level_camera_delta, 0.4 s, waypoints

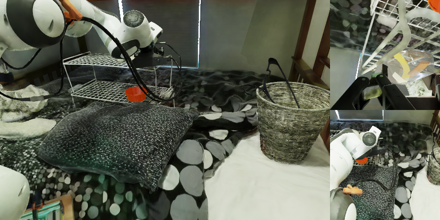R -75 276 1038, 10 63 77, -99 9 5, 52. Camera 617, -2 47 88, 100 5 0

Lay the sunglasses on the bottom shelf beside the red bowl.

R499498502501500500448
